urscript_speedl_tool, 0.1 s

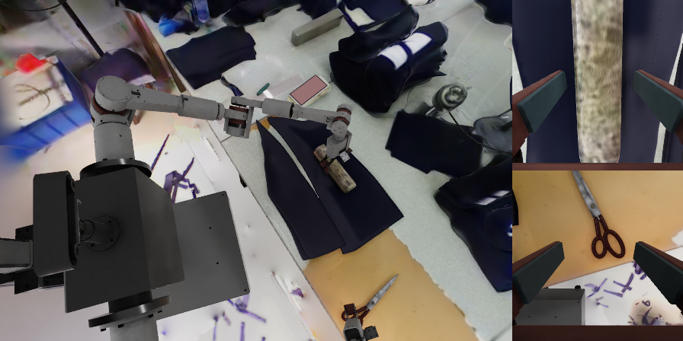R 324 967 -186, 37 93 10, 25 0 -97, 78. L 322 1046 369, 14 96 -25, -85 -1 -53, 74. Base. Camera 1093, 0 95 32, 100 0 0

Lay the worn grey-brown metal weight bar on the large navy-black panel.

speedl(in_tool([0.000, 0.000, 0.000, 0.00, 0.00, 0.00]), a=5) # right
rq_move(0) # right
speedl(in_tool([0.001, -0.004, -0.141, 0.00, 0.00, 0.00]), a=5) # left
rq_move(14) # left
set_base([0.000, 0.000, 0.00])
